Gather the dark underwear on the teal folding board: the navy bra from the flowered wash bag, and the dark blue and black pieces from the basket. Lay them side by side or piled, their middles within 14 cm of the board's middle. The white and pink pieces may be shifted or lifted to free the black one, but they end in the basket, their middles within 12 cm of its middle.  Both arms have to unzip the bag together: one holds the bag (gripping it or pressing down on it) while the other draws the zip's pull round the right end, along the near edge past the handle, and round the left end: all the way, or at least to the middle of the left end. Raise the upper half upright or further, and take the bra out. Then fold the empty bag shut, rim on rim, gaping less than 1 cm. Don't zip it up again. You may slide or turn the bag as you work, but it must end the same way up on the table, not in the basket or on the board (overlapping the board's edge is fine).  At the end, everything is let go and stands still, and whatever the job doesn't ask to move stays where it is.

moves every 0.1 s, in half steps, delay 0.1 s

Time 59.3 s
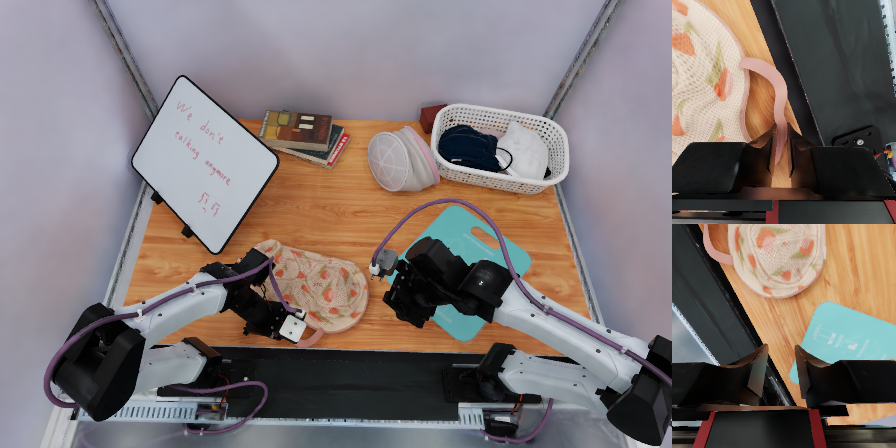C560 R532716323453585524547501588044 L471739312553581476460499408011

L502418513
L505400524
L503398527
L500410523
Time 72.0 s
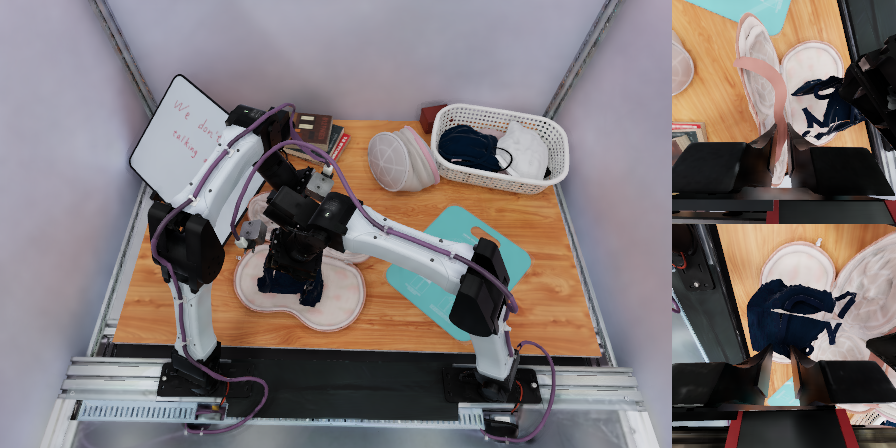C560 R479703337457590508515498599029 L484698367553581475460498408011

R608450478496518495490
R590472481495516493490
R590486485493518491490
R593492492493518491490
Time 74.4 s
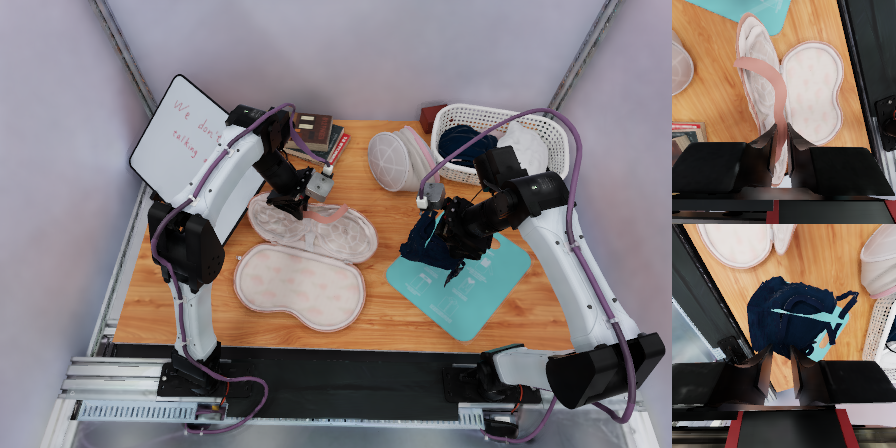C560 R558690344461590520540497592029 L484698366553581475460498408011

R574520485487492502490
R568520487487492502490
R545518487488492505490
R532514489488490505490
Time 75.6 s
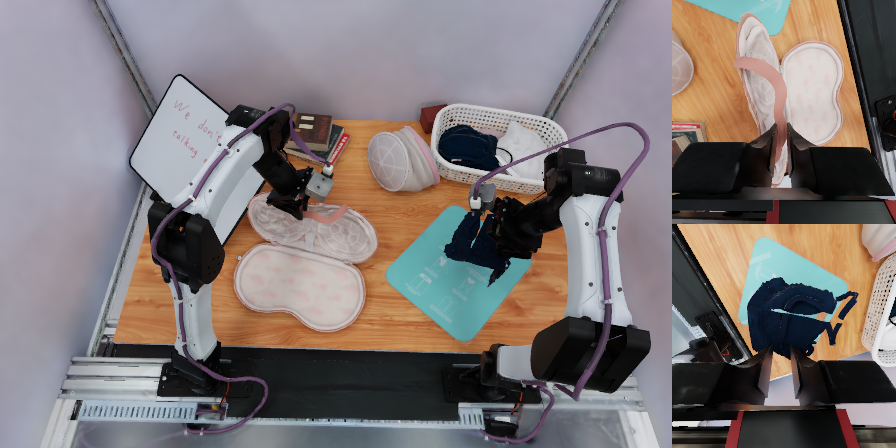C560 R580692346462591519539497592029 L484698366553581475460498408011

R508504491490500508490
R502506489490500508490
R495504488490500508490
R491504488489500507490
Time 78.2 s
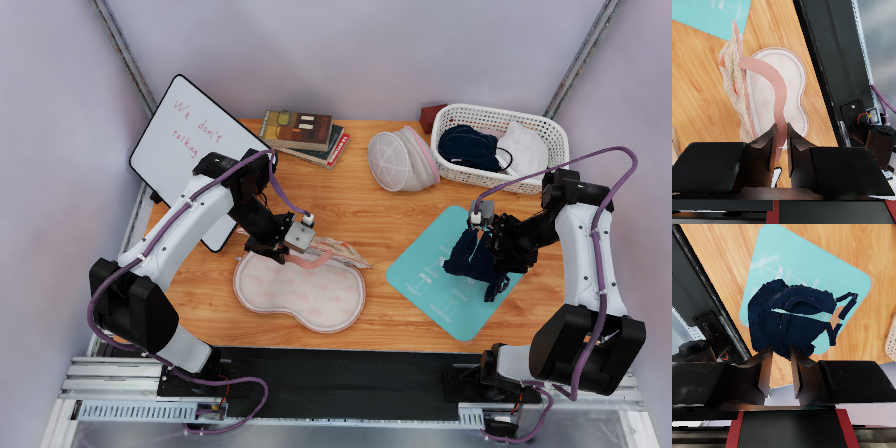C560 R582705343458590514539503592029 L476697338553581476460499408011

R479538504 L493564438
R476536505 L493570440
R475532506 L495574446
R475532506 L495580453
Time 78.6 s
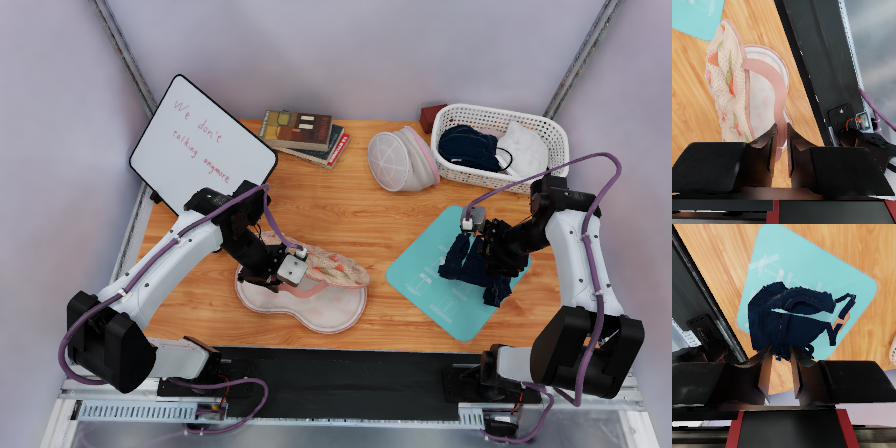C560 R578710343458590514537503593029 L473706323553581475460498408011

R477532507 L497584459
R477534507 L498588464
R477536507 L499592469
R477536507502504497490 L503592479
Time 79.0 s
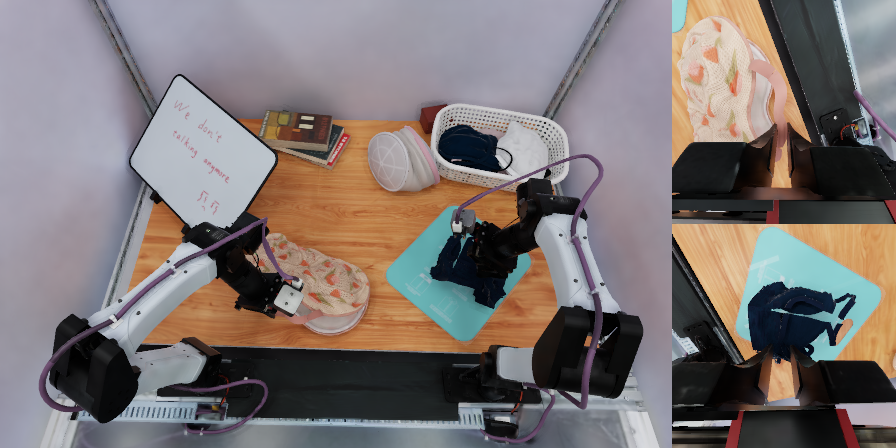C560 R575714344458590514537503593029 L471716316553581475460497408011

R479534508502504497490 L504588486
R482534508502506497490 L506580494
R486534508503506495490 L507568500
R488536505500506496490 L508558502
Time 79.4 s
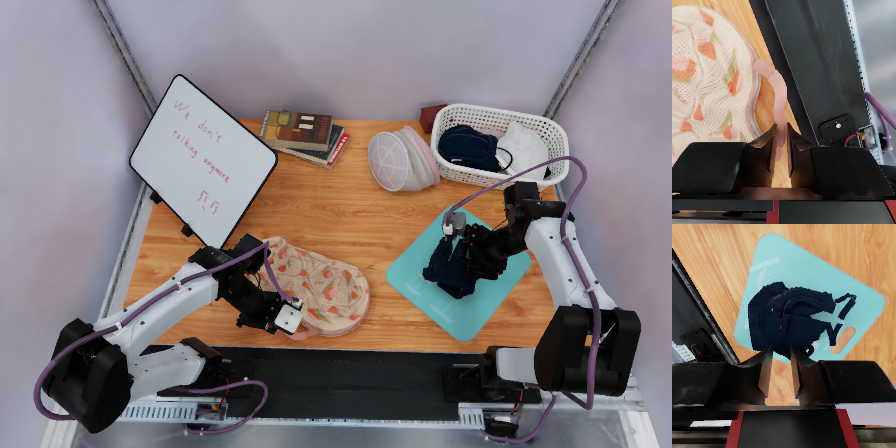C560 R571718345457589514537503593029 L470727312552582475460497408011

R490532506501504494490 L509550501
R495528504501504494490 L509540501
R496534500500504493490 L507536500
R498540499499504495490 L505536499
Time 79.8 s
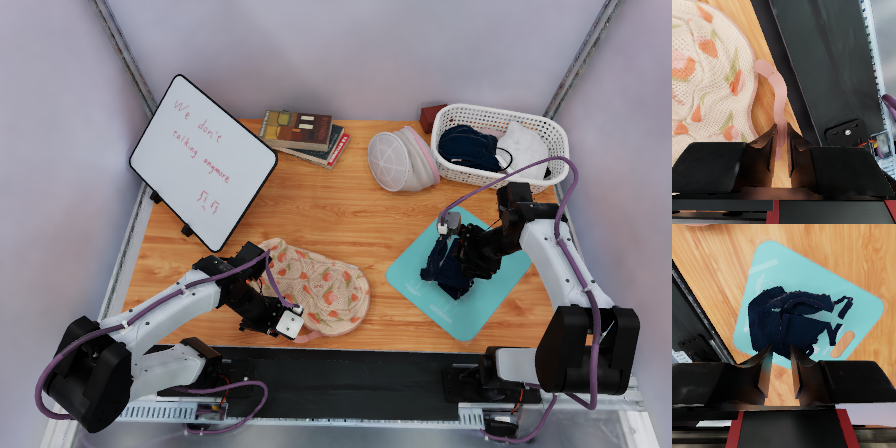C560 R569719346457589516538502592029 L470732312553581477461500408011

R497544498497502494490 L502538497
R498548496498502492490 L500540493
R502554492494502490490 L500538493
R509556489492504486490 L500536493
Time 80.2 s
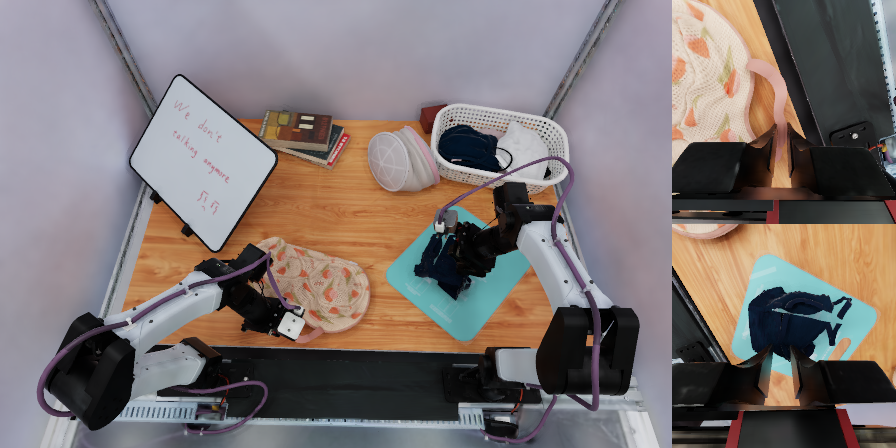C560 R566719348453586519537501593029 L471735313554581478460501408011

R520554482489506484490 L498530492
R517540487492504486490 L499528490
R512522495497504489490 L497524489494500503490
R511518497499504490490 L497524489494500503490
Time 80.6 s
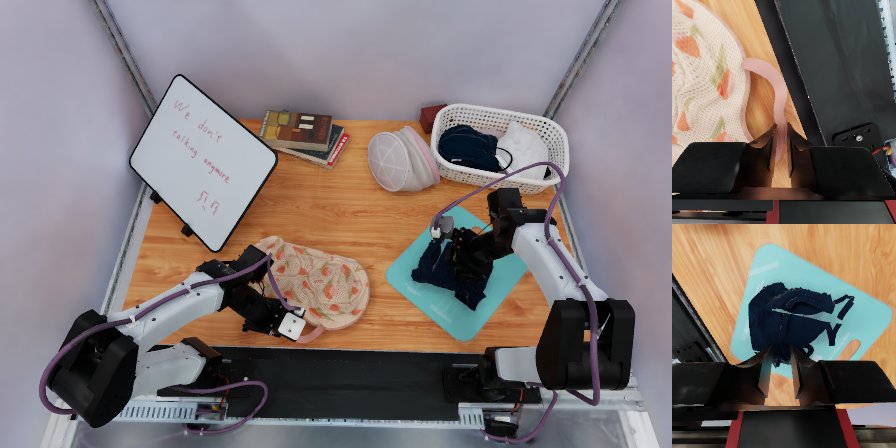C560 R567724347456588515538503593029 L471736313554581478460502408011

R509518496499504490490 L497524489494500503490
R509518496499504490490 L495524488494500503490
R506514497500504493490 L497520489494500503490
R504508498 L498510492
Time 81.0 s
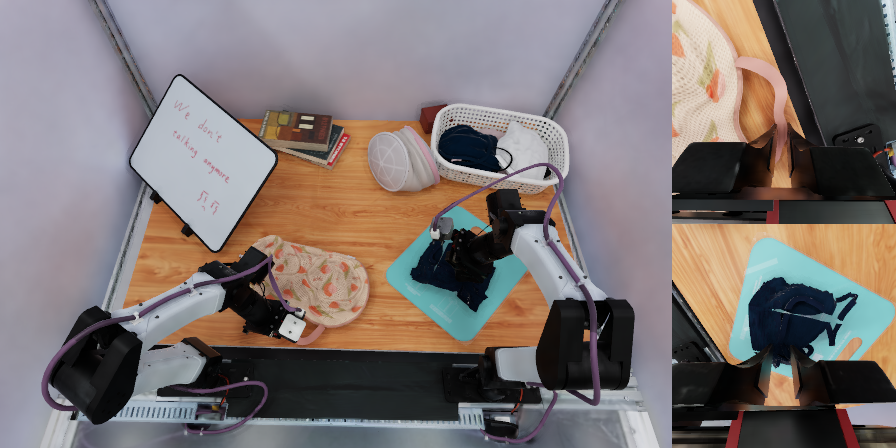C560 R567725346458590515539502592029 L471738312553581477460500408011

L499504495
L499502495
L499502495
L499502495
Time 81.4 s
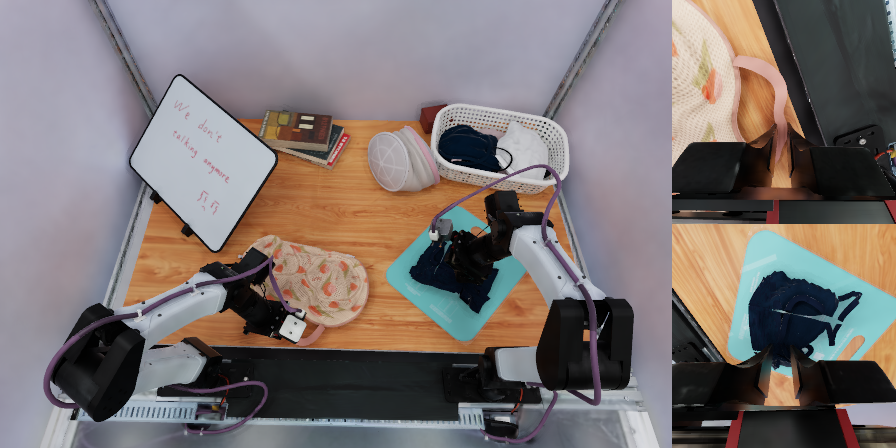C560 R568726346460590515540502592029 L471739312553581477460500408011

L499500495
L499500495
L499500495
hold
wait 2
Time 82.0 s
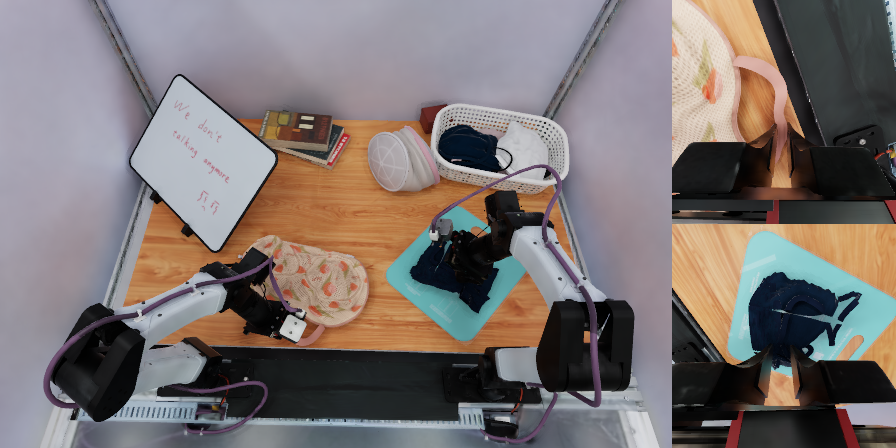C560 R568726346460590516540501592029 L471739312553581477461500408011

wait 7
R500500500500498500540 L499500497500500500514
R500500500500498500540 L499500497500500500514
R500500500500498500540 L499500497500500500512
R500500500500498500519 L499502506
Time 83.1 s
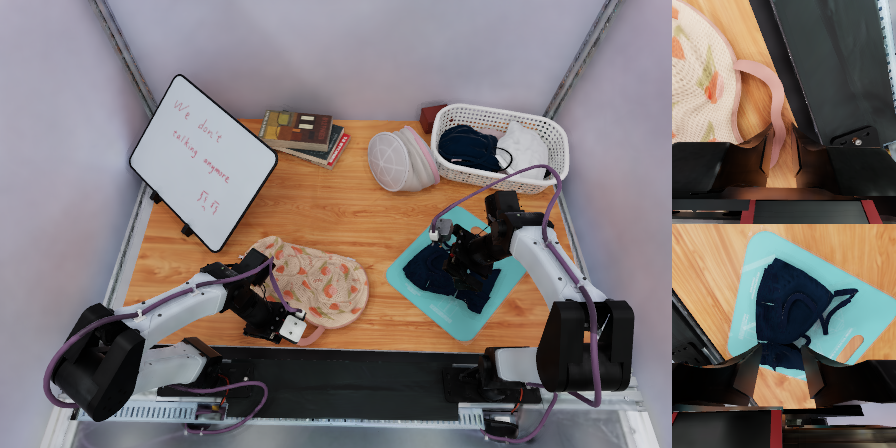C560 R568726346460590516540501592066 L471739311554581475461498408023

R498500499500498500515 L498502508
R500500500500500500510 L498502508
L498502508
L499502506
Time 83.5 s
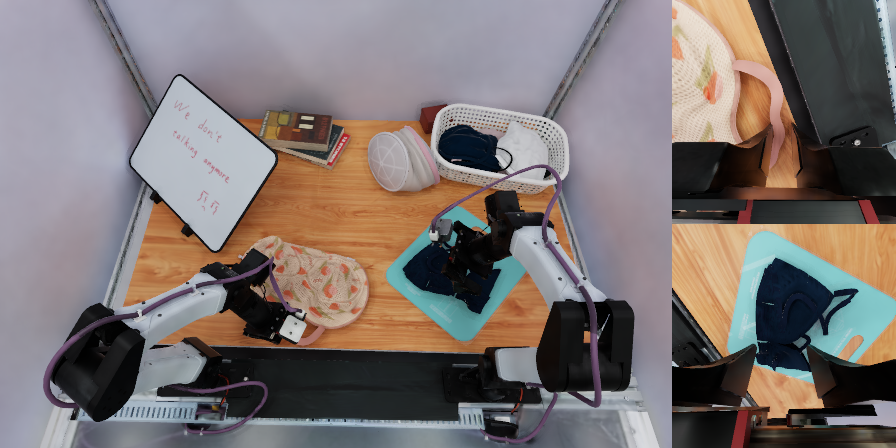C560 R568726346460590516540501592083 L471739311554581475461498408024

L499502506
R504456498500508500500 L492468509
R506414497502516501500 L487436511
R511374502503526502500 L481406517
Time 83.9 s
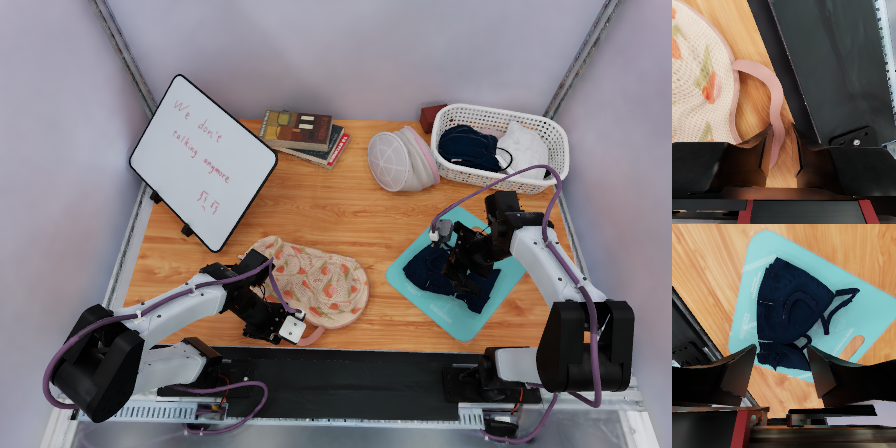C560 R568725346460590515540502592083 L470738310553581475461497408024

R516354509508532502500 L480384526505500499500
R522388527502542504500 L475396523503486499500
R529428542497550505500 L470416512500472500500
R531470565494554506500 L468434507498464499505
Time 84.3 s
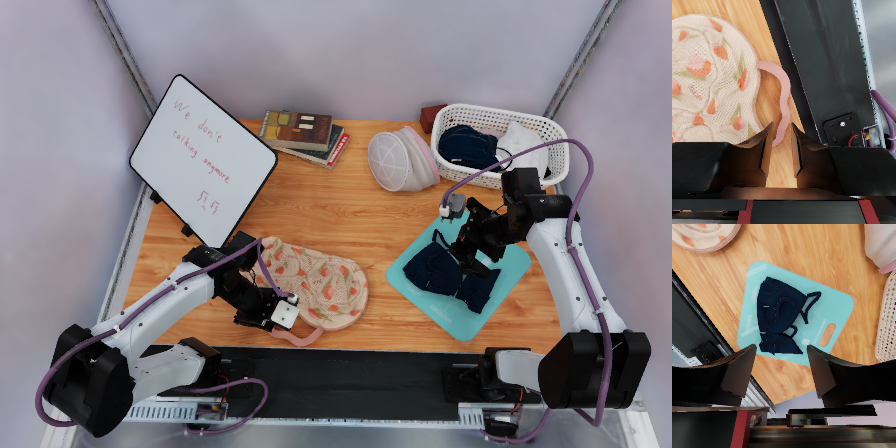C560 R568705350460588527550496587083 L468725314555581479464500407024

R534492585495554504500 L471438511501460498505
R533498589502550501500 L478444517501464498500
R536494605509550501500 L480446518501464498500
R537486615514552499500 L480446523501462498500
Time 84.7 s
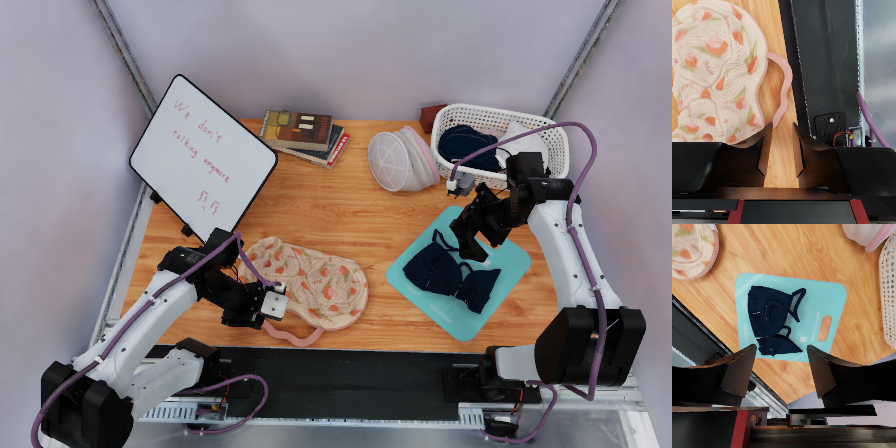C560 R571705359464588530568502574083 L464718315558581489483499401028

R539484616514550499500 L480448523501462498500
R540486618515550497500 L479444525503462499505
R541488619516552500500 L477444524503460499505
R542486615517550498500 L477446524504462498500
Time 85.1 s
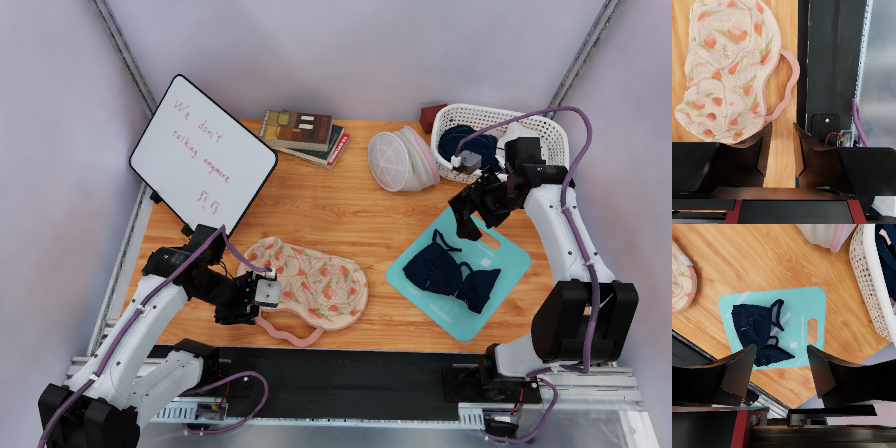C560 R573705372470587538580501560083 L461713317559580499501498400032

R544484619517552498500 L474446524505462499500
R545484621517554498500 L474446524504460500500
R543482616517552498500 L477446524504464500500
R544484619517552498500 L476446525504462500505
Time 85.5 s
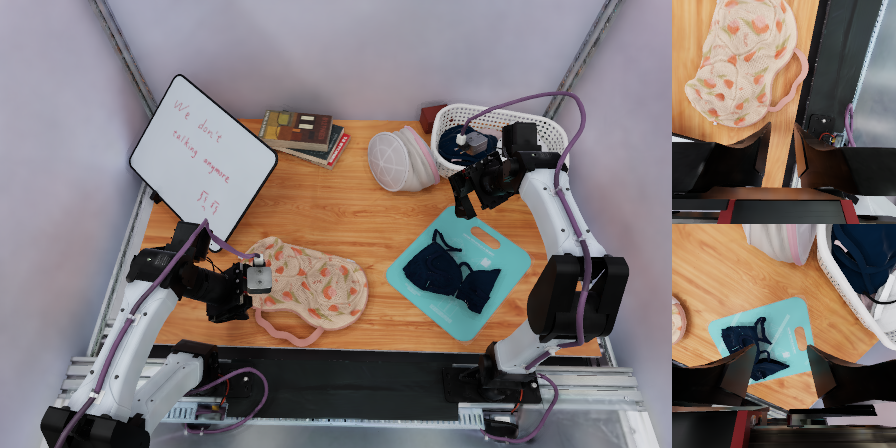C560 R576706386478586545590500544083 L458708320559580509519497402032

R546484620519554499500 L471446525505460499505
R543482616519550499500 L472448523505462499500
R542484618519552499500 L472444523505462499500
R544484619519552499500 L472444523504462500500
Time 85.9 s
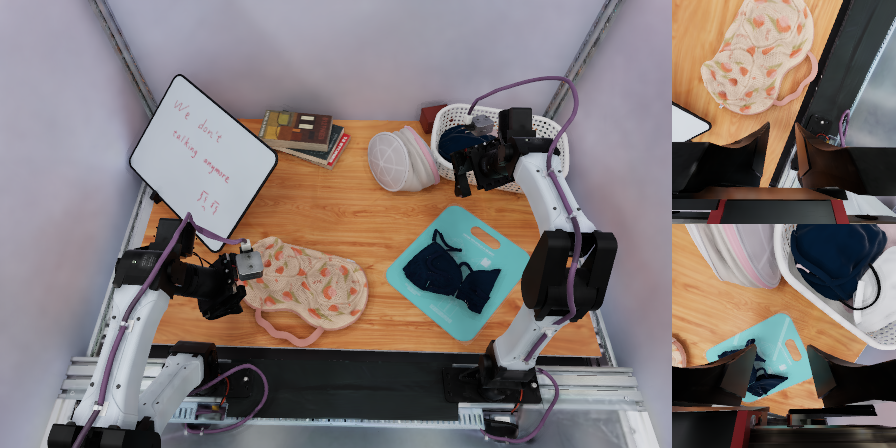C560 R579707398485585550596500528083 L455703322558580518534497406037

R543482613519550499500 L473446522506462501500
R543482616519552499500 L480458518506472501500
R542482610517552498500 L487468513506482501500
R541482608517550498500 L491474511506490501500
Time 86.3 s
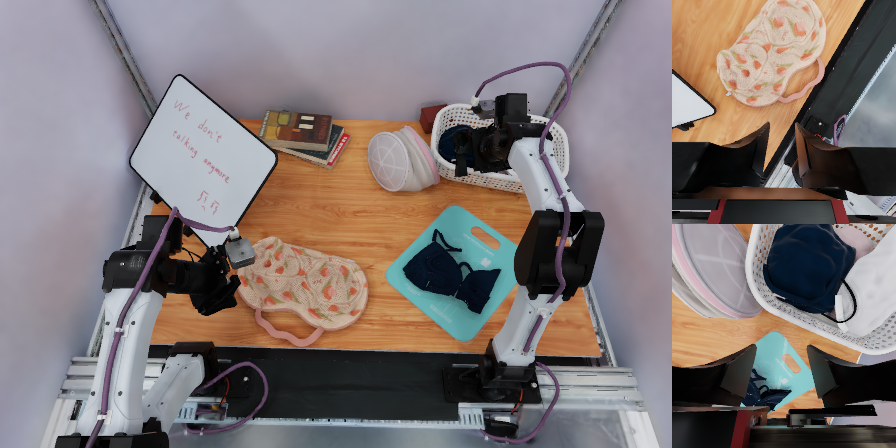C560 R582707412494583555600500510083 L452699324555580526547496412037

R538486578514540499500 L493474512508492502500
R534490561513536498500 L492474514511494502500
R529488554511532497500 L494474515511494502500
R528484558511532497500 L495478513511496502500
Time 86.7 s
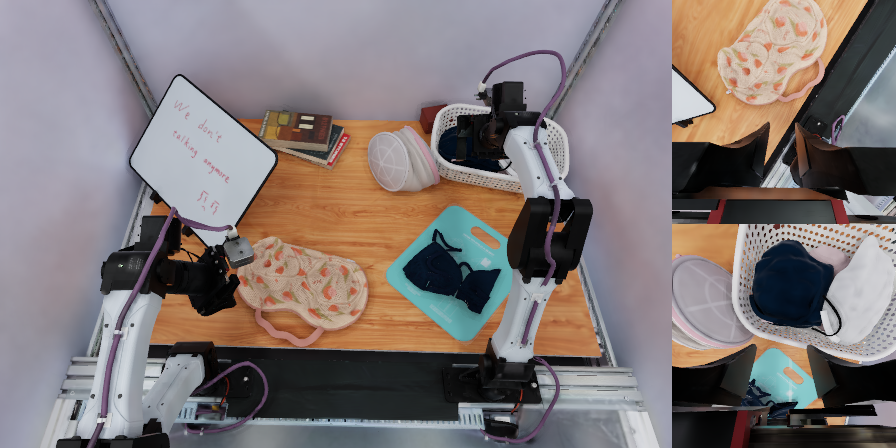C560 R585707422502582558600501495083 L452698324554580527549497413037

R528488556511528497500 L498488508506498501500
R525494545508526498500 L497496505
R523494536506524497500 L498498503
R521490535507522495500
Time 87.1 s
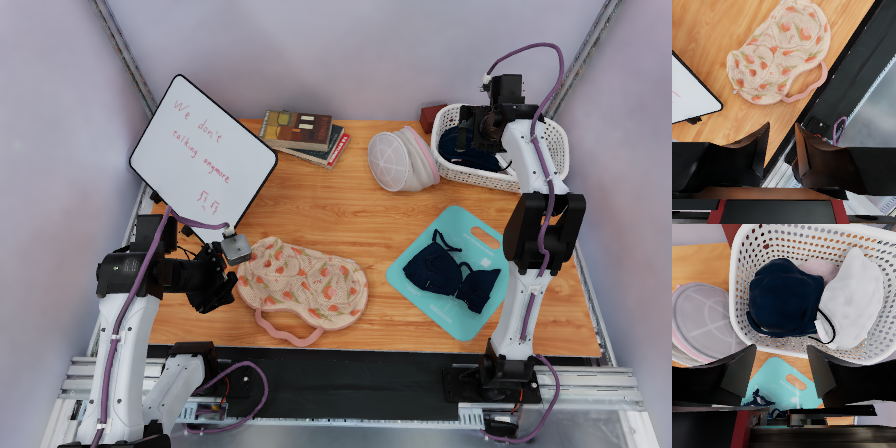C560 R587707428507581559599501487083 L451696325553579531550500414037

R520490537509522496500
R520492537509520496500
R520492533507518495500
R519492527507516495500
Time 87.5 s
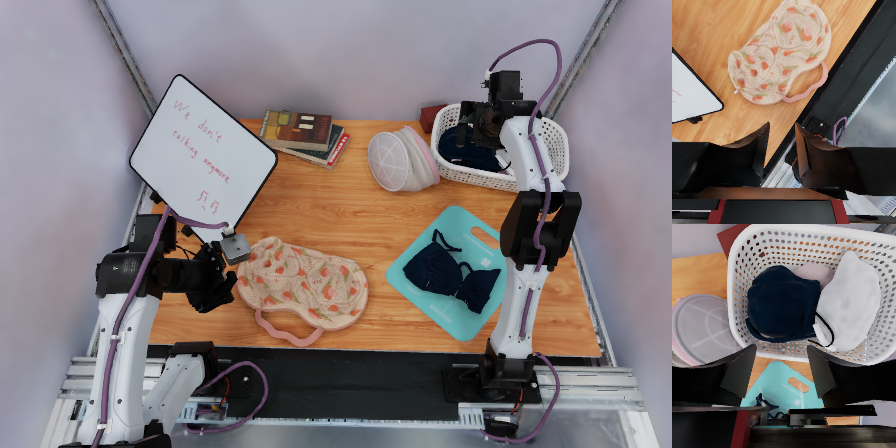C560 R588707431509580559598502482083 L451696325553579531551500414037

R517492522507514495500
R517490519507512495500
R515490518507512495500
R515490518507512495500
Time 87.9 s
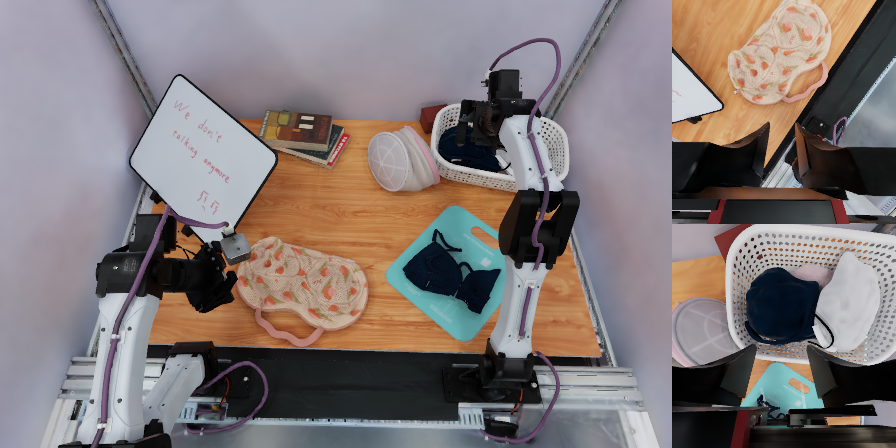C560 R588707431510580559598502481083 L451696325553579531551500414037

R513492517507510495500
R510494515506506497500
R505496512505504499500
R503494511
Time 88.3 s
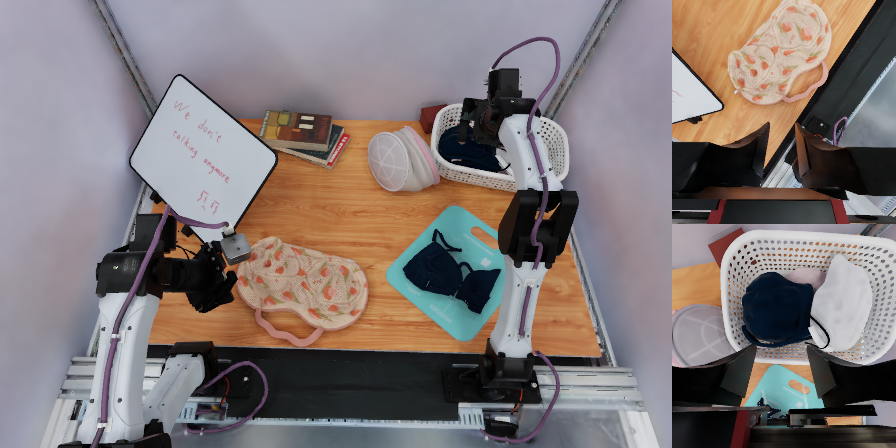C560 R590706432515579559597500476083 L451696325553579531551500414037

R500494507
R499494506
R499496502
hold
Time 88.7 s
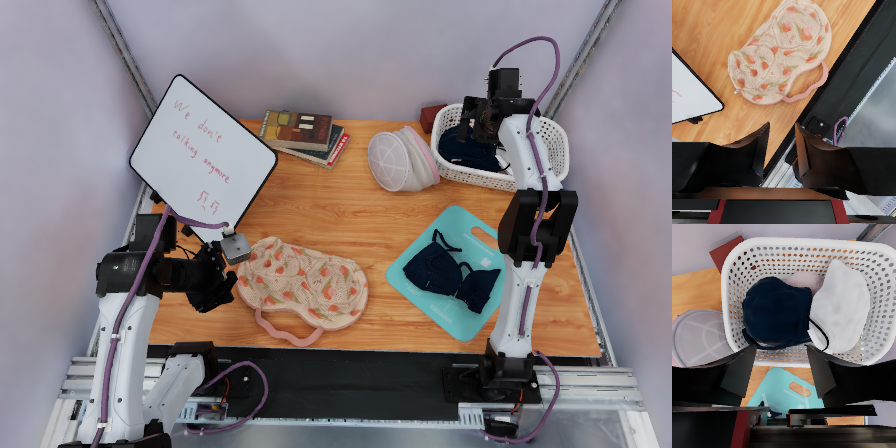C560 R590706434515578561597500475083 L451696325553579531550500414037

hold
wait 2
R499522518505498499500
R499542537513498498500
R500550539514498496500
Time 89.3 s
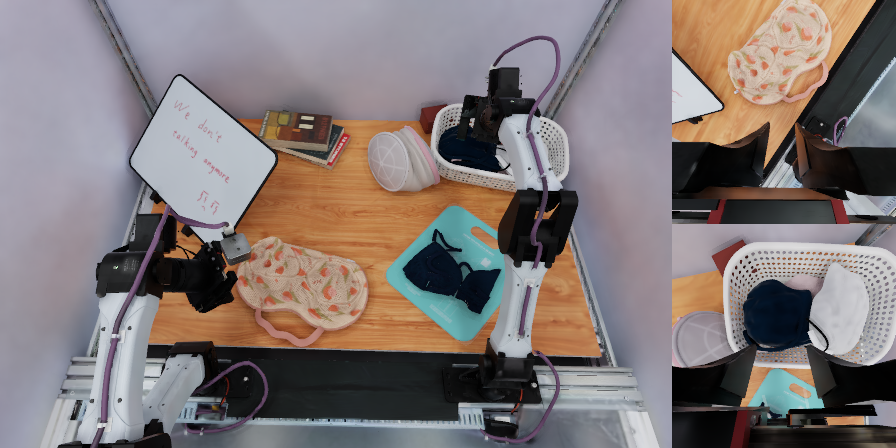C560 R590705435515576563597501475083 L451696325553579531550500414037

R500566535509500496500
R500562532506500497500
R502550524506500497500
R503550515
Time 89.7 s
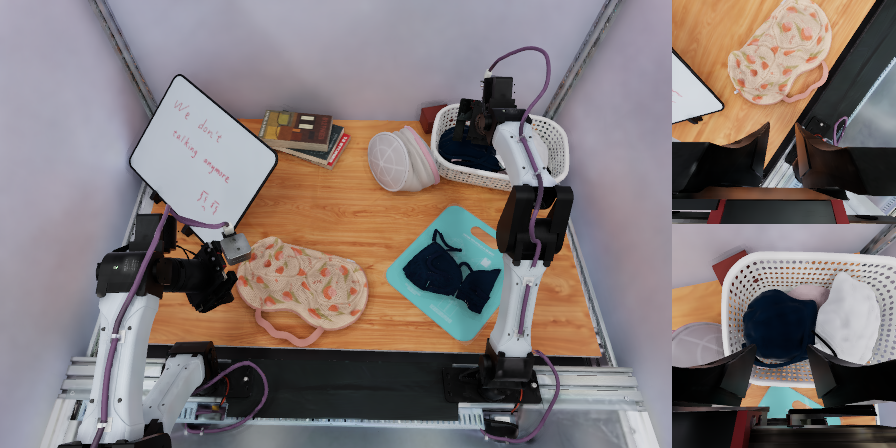C560 R590712441516573567597502476083 L451696325553579531550500414037

R505548507
R505544507
R505540503
R504542500
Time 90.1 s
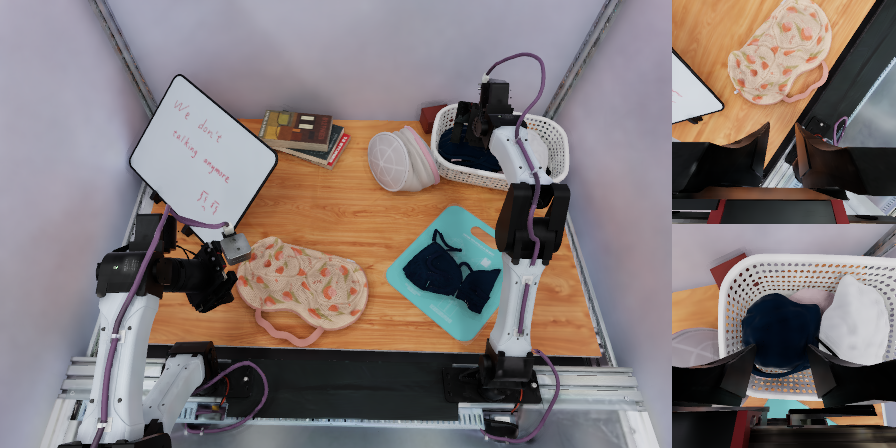C560 R590715443516571569597502476083 L451696325553579531550500414037

R505544496494500499500
R505546496494500499500
R506550494492500498500
R506552494492500498500
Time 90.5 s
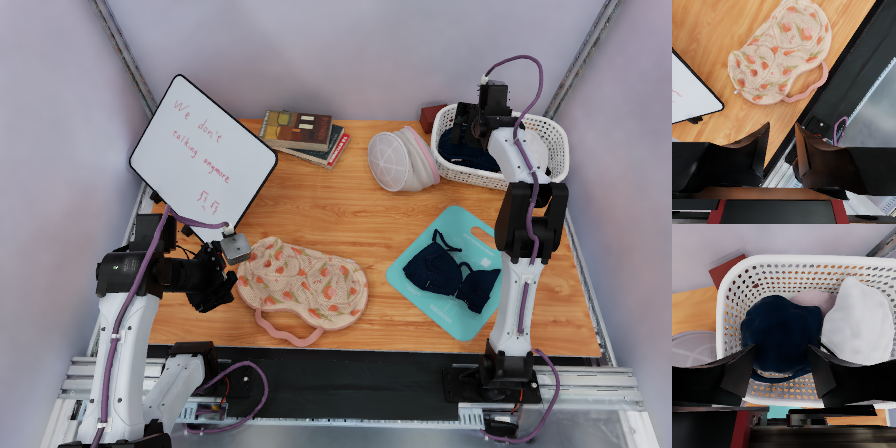C560 R590717444516570570597502476083 L451696325553579531550500414037

R504550493492500498500
R503548490491500499460
R503544488489500498460
R502544485488498500460
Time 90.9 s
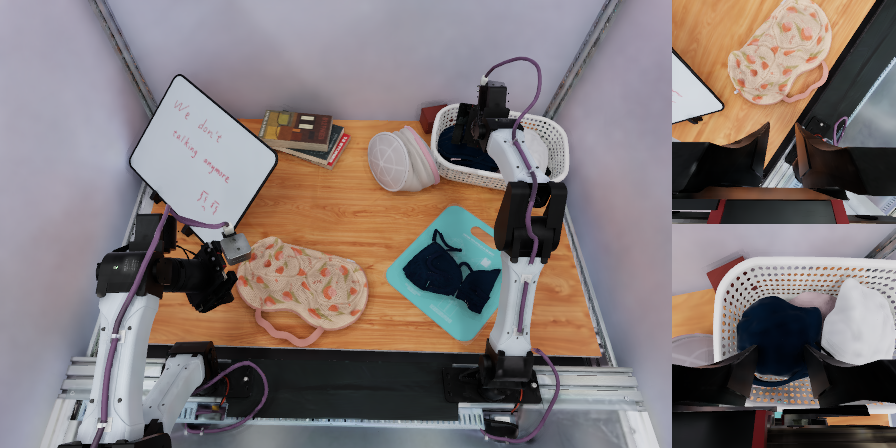C560 R590717446517568571597502475060 L451696325553579531550500414037

R500550479487498499460
R503550479486498501460
R503548479484500500473
R503542479484500500473
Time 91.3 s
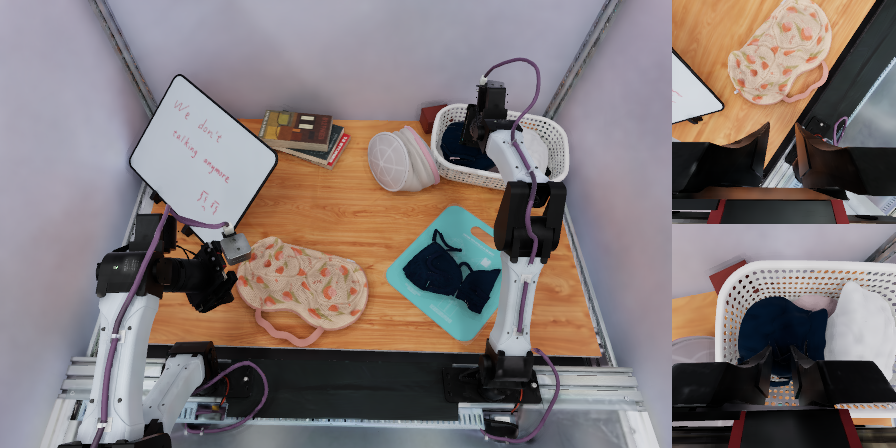C560 R590718446516567572597502476028 L451696325553579531550500414037

R500540479486498501473
R500538479486498501490
R500536479487498499490
R498534480487498499490
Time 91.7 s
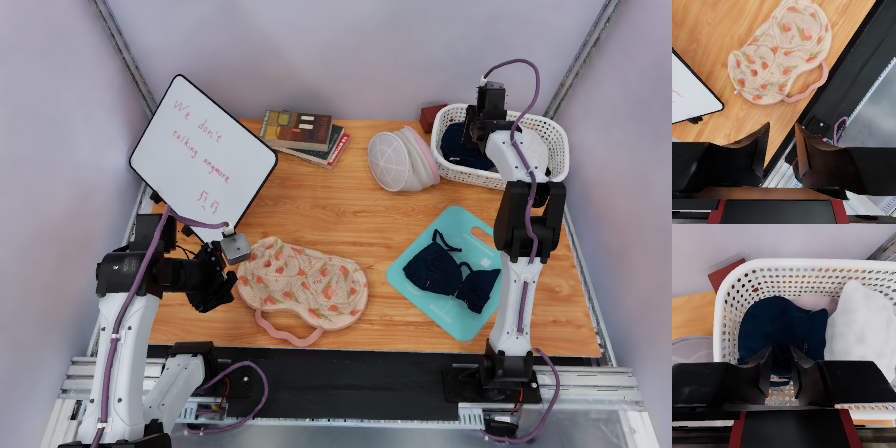C560 R590719446516568572597502476028 L451696325553579531550500414037

R498530480487498499490
R500526484488500500490
R500526484488500500490
R499524486490500501490
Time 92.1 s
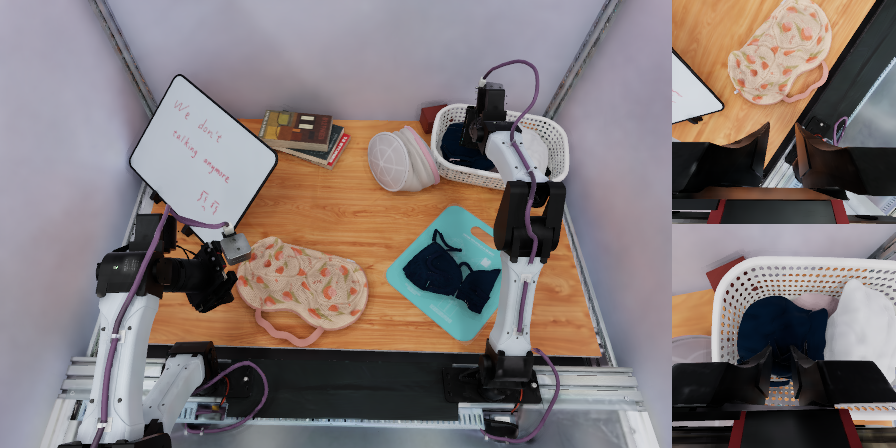C560 R590719446516568572597502476028 L451696325553579531550500414037

R499522486490500501490
R499522486490500501490
R499522486490500501490
R499522486490500501490
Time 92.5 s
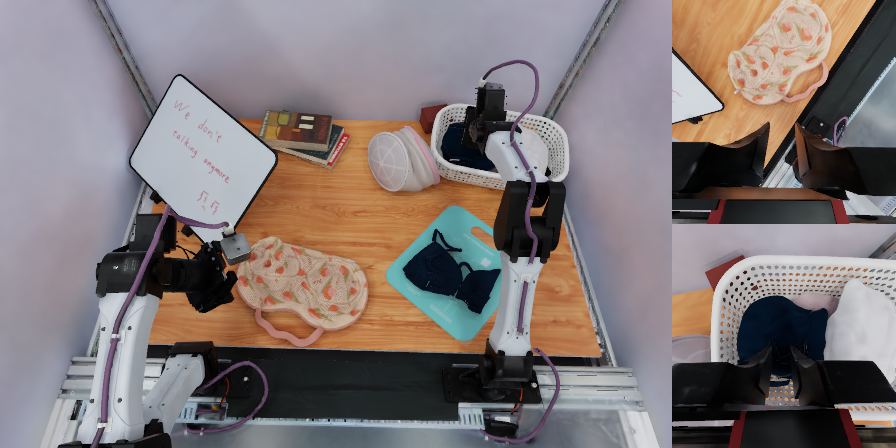C560 R590720446517568572597502476028 L451696325553579531550500414037

R499522486490500501490
R499522486490500501490
R499522486490500501490
R496520486490500501490
R498520487490500501490
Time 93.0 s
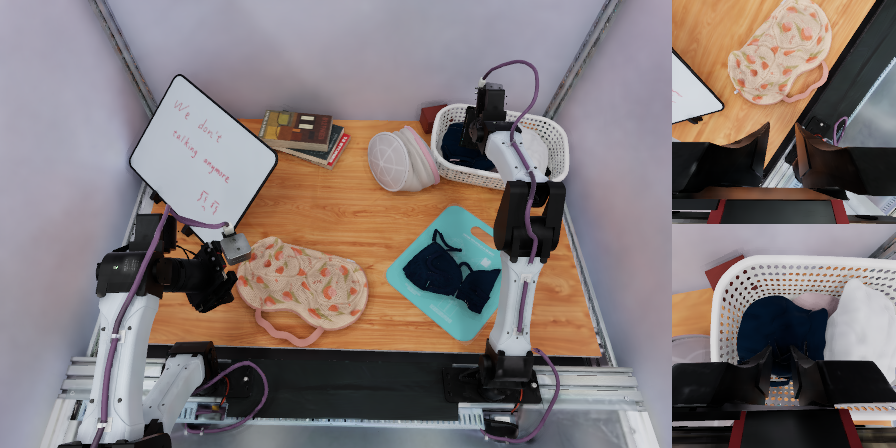C560 R590720446517568571597501476028 L451696325553579531550500414037

R498520487490500501490
R499520486490500501490
R498520487490500501490
R498520487492500502490
R498520487492500502490
R498520487490500501490
R498520487490500501490
R498520487492500502490
R498520487492500502490
R498520487492500502490
R499492495496502500490
R500462504500502500490
R501426505505504499490
R501392505513506498490
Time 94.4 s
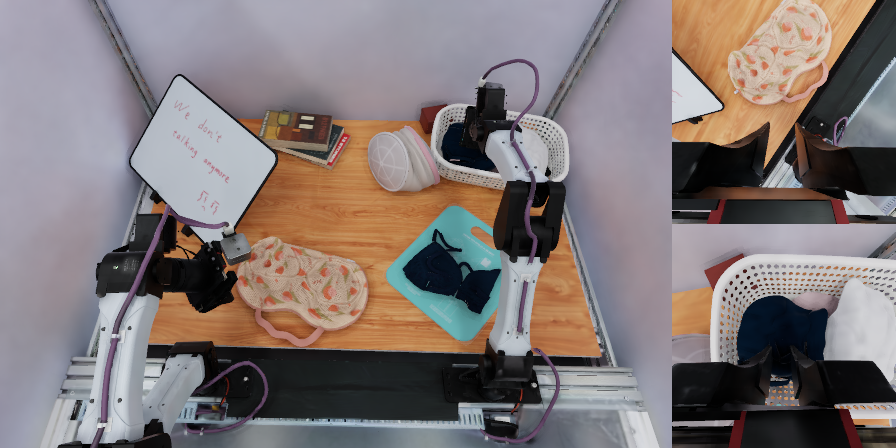C560 R590719446516569570597501476027 L451696325553579531550500414037

R499352497521506496490
R500316496531508495490
R502318504535510495490
R502322513538508494490
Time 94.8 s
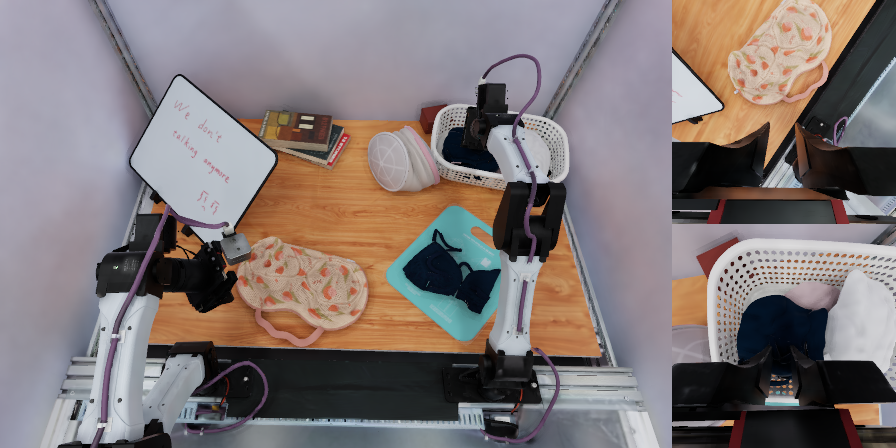C560 R590719441517575564597499476027 L451696325553579531550500414037

R502326524541508497490
R503328534546508497490
R503328539549508496490
R503330541550506497490
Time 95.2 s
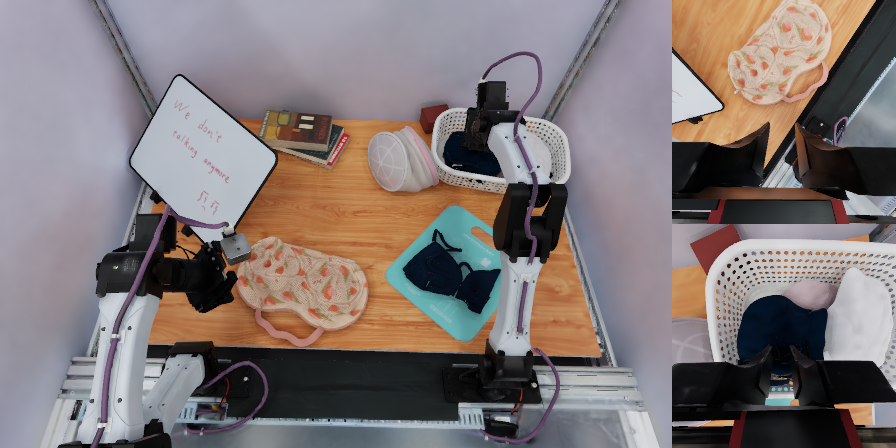C560 R590718438518577561597497476027 L451696325553579531550500414037

R503336541550506497490
R503346539547504500490
R497328521547504500490
R491324504543504498490
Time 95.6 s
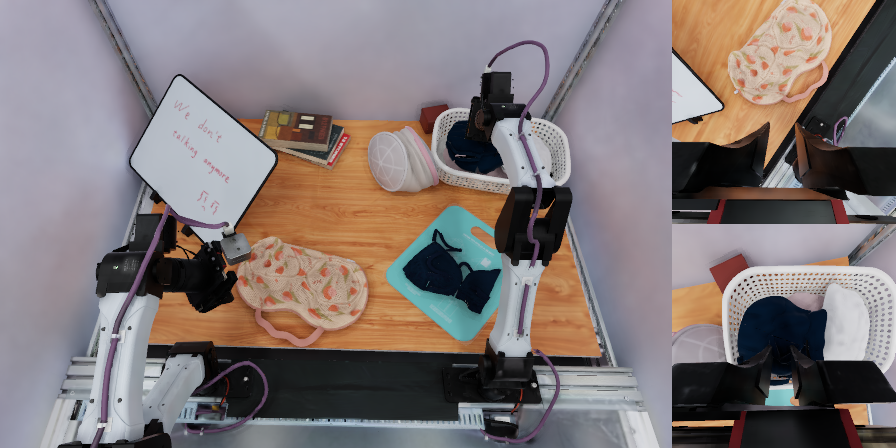C560 R591702440521569569596498473027 L451696325553579531550500414037

R480362474533502499490
R472402453524498498490
R472452449512496500490
R472498444504496500490
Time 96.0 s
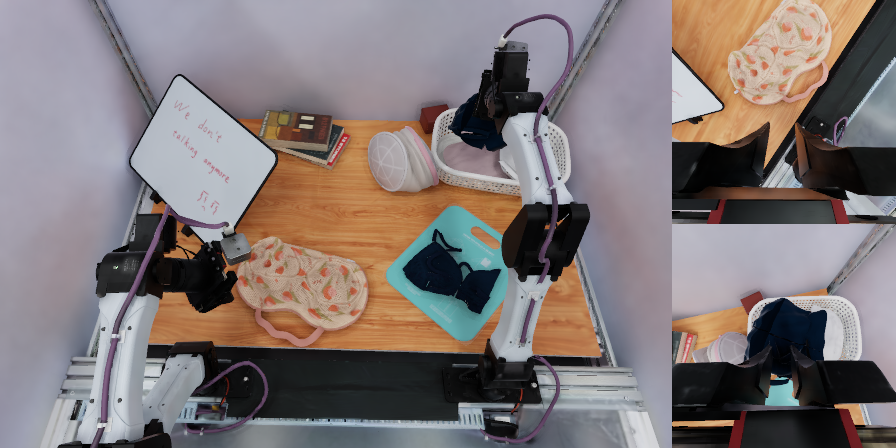C560 R588680434522558578596501472027 L451696325553579531550500414037

R471522446
R467540437500494500490
R472528456503494499490
R470512459509494501490
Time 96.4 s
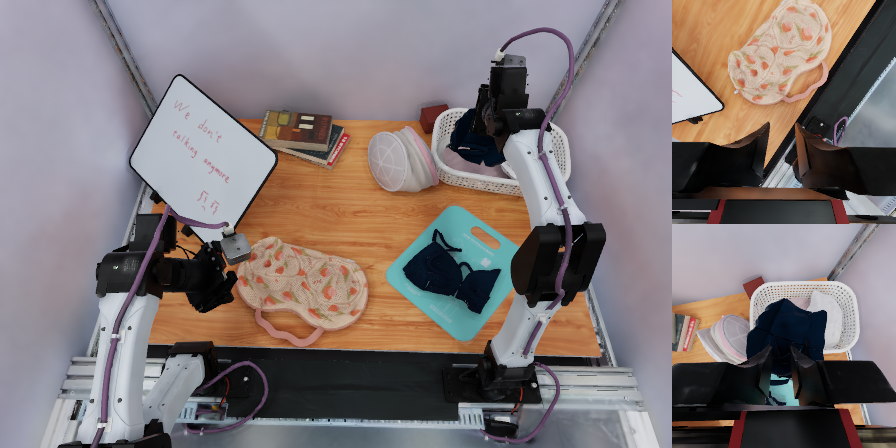C560 R584680421521560577597500474027 L451696325553579531550500414037

R471506458511496502490
R466518443509494501490
R471518458506494501490
R473516459506496501490
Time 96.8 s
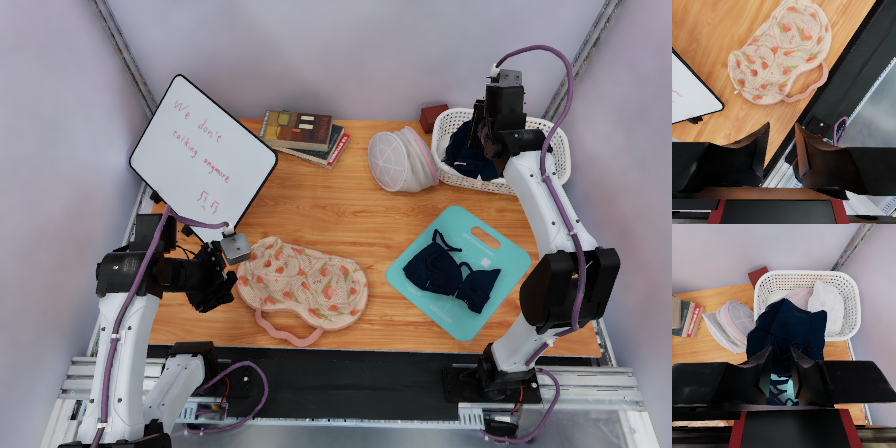C560 R579679410519558579597500477027 L451696325553579531550500414037

R473518459506496501490
R467532441
R471530455502496501490
R471524455504496500490
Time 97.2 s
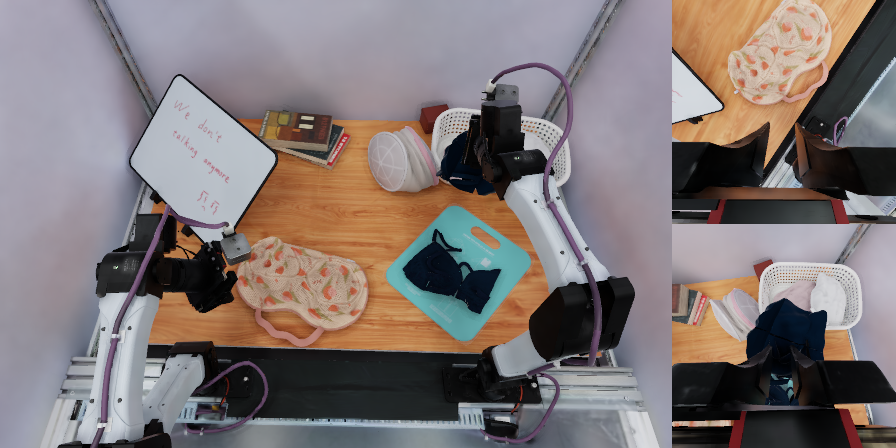C560 R575678400517556581598500479027 L451696325553579531550500414037

R475528453502496501490
R469540438
R473536454498496499490
R476542451498496499490
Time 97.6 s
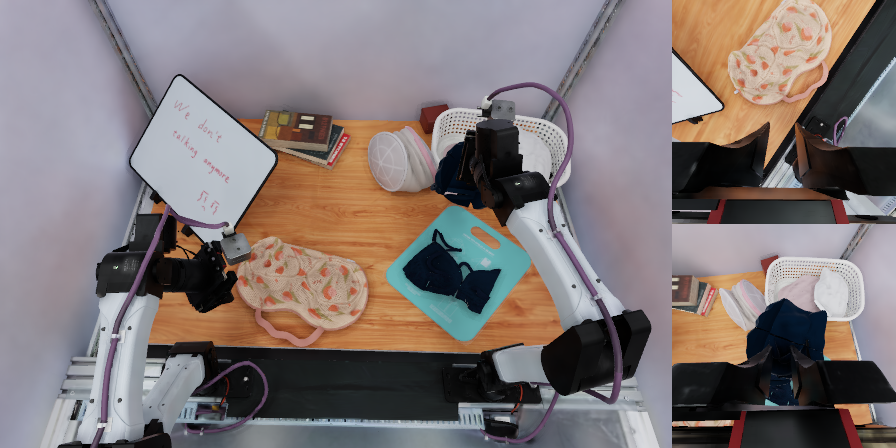C560 R570677390514554583598502482027 L451696325553579531550500414037

R476554446494496499490
R470568436492494498490
R473558454492496498490
R477562456492496498490
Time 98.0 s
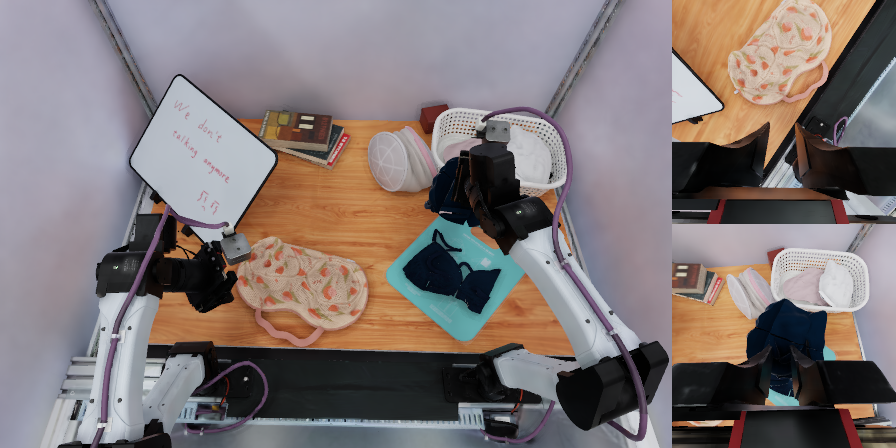C560 R565678379511553584599502486027 L451696325553579531550500414037

R479570453490496497490
R473584443488492497490
R476574454489494498490
R482564464492496498490
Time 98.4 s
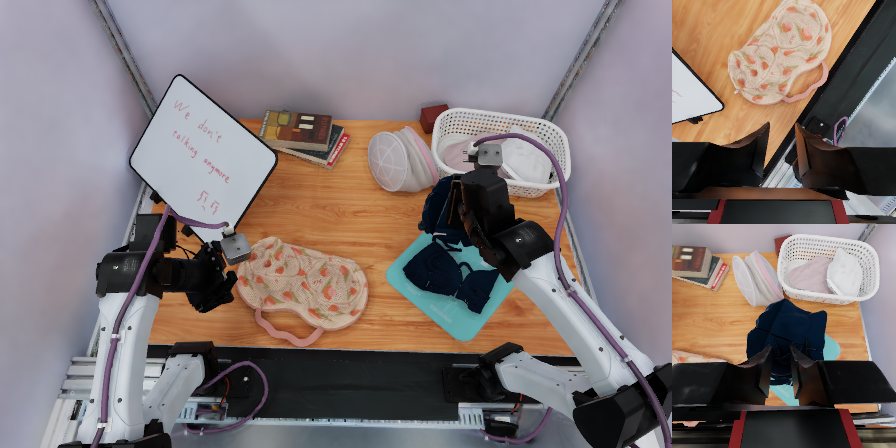C560 R561683369507553584600502491027 L451696325553579531550500414037

R486562473490498497490
R486566473489498496490
R486564476490498494490
R488560481491498495490
